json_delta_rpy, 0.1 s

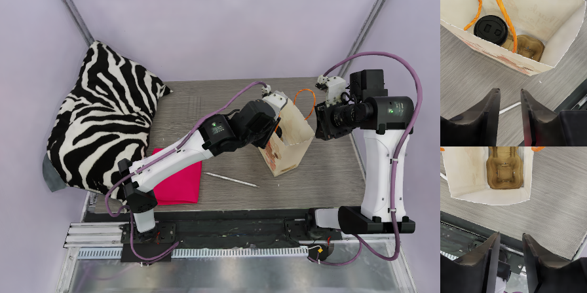R 221 -280 345, 52 21 -83, 37 -93 -1, 25. L 234 -116 326, 60 -56 -57, -67 -74 3, 23. Camera -170 9 952, 50 2 -87, -1 -100 -3

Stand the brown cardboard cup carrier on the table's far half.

{"right": {"position": {"x": -0.1, "y": -0.4, "z": -0.1}}, "left": {"position": {"x": 0.3, "y": -2.3, "z": -1.1}, "rotation": {"roll": 0.0, "pitch": 0.3, "yaw": -0.4}, "grip": 0.27}}
